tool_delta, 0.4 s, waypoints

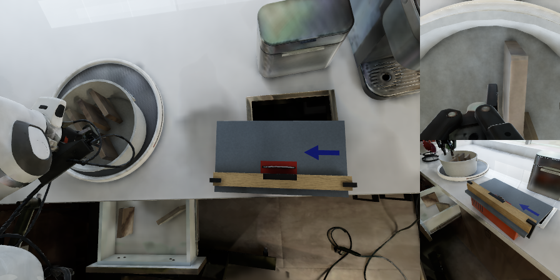R -472 709 117, 3 100 -5, -84 0 -55, 53. Camera 881, -16 97 18, 99 16 0

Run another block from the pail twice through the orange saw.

R497498568501500499499
